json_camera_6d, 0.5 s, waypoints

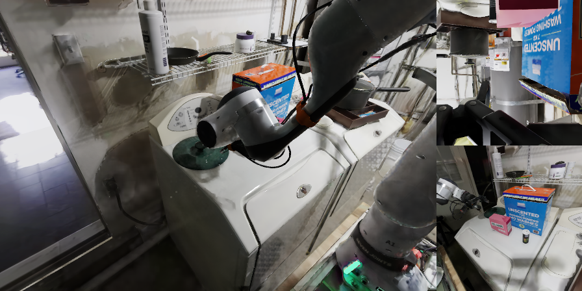R 166 -113 770, 57 -26 78, -80 -38 47, 84. Camera 562, 1 -81 -58
{"arm": {"position": [0.166, -0.113, 0.770], "rotation": [-0.175, 0.890, 0.422, -0.799, -0.379, 0.466], "gripper": 0.084}}

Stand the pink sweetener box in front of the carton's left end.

{"arm": {"position": [0.165, -0.112, 0.770], "rotation": [-0.171, 0.889, 0.425, -0.796, -0.379, 0.473], "gripper": 0.084}}
